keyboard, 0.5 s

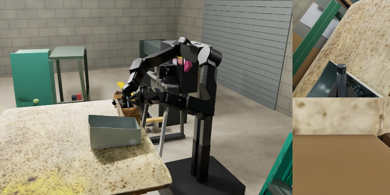R -139 768 1779, 0 100 0, -22 0 98, 21. L -108 591 1575, -95 18 26, 30 71 63, 8. Camera 817, 0 34 94, 100 0 0

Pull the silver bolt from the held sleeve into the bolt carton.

R> d1 r35 z15 L> a1 f6 w44 k33 e14 j6 x8
